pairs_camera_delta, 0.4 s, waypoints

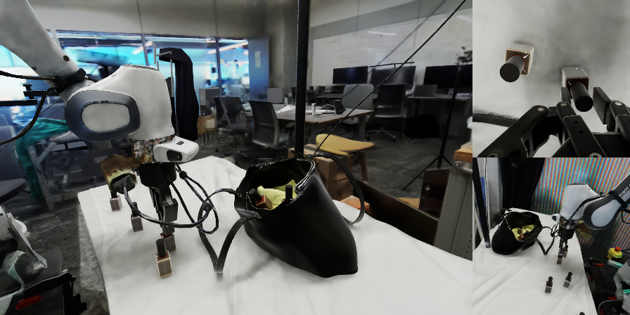R -162 157 557, 4 94 33, -55 -25 80, 30. Camera 389, -5 -95 -32

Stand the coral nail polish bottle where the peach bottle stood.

position x=-2 y=+1 z=-2 rotation rx=-0.4 ry=+0.1 rz=-0.5 grip=-30
